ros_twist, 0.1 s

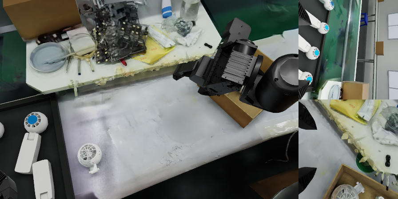R 403 -293 104, 47 -4 -88, -79 -45 -41, 69. L 474 230 230, 95 -14 -27, -15 -99 -2, 94. Camera 173 49 730, 37 -32 -88, -65 -76 0

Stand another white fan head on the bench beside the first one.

right_twist: {linear: {x: -0.146, y: -0.236, z: 0.057}, angular: {x: -0.17, y: 0.07, z: -0.75}}
right_gripper: {position: 0.069}
left_twist: {linear: {x: 0.000, y: 0.000, z: 0.000}, angular: {x: 0.00, y: 0.00, z: 0.00}}
left_gripper: {position: 0.094}
